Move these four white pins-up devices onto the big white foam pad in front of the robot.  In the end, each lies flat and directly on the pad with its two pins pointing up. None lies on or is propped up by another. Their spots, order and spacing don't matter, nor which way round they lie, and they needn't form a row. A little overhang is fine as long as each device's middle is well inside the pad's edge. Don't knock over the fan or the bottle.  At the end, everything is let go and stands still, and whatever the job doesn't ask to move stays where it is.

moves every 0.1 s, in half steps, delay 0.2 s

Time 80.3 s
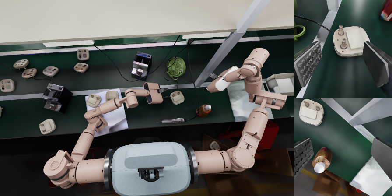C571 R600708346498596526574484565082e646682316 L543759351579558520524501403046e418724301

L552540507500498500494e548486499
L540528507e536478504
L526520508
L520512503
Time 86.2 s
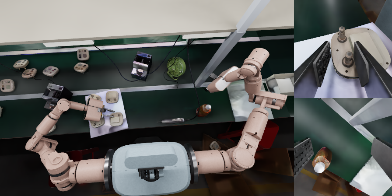C571 R600708346498596526574484565082e646682316 L441766314581558492490500400032e340720260

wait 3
L488492501
L478484503
L462462506
L449440507
L463416508502498498500
L480400507502496496500
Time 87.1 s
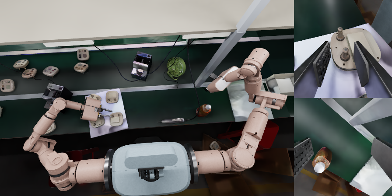C571 R600708346498596526574484565082e646682316 L435759314581558491489500401032e338717259

L490424503502498496540
L494452502502500498540e500498502
L498478500500500500525e502506502
L500492502502500498511
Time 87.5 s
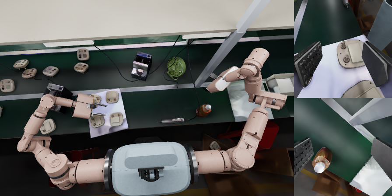C571 R600708346498596526574484565082e646682316 L431743315582557493491501400072e335713259

hold
hold
hold
hold
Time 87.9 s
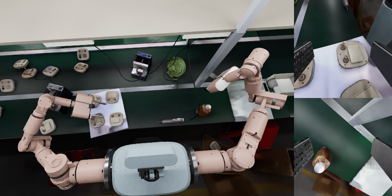C571 R600708346498596526574484565082e646682316 L431742315582556493491501400082e335713259

hold
hold
hold
hold
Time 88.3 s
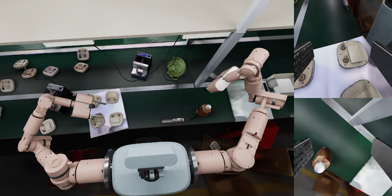C571 R600708346498596526574484565082e646682316 L431742315583556494491501400082e335713259

hold
hold
hold
hold
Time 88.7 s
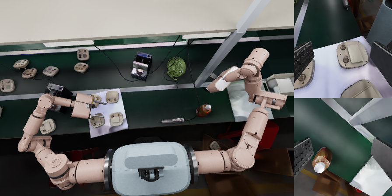C571 R600708346498596526574484565082e646682316 L431742315583556494491501400082e335713259

hold
hold
hold
hold
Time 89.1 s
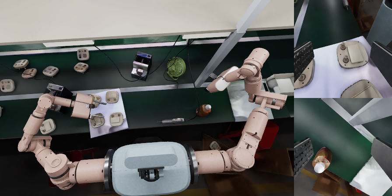C571 R600708346498596526574484565082e646682316 L431742315583556494491501400082e335713259

done
